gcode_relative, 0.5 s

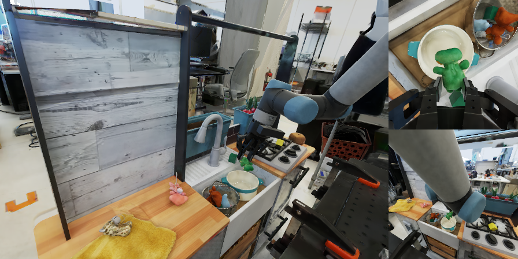R 665 -125 49, 12 20 -97, 46 86 23, 30. Camera 327 458 429, 68 -61 -40, -64 -77 9

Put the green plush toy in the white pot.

G91 G1 X-2.9 Y10.7 Z-9.6 A0.6 B-0.3 C-0.4 S0.0
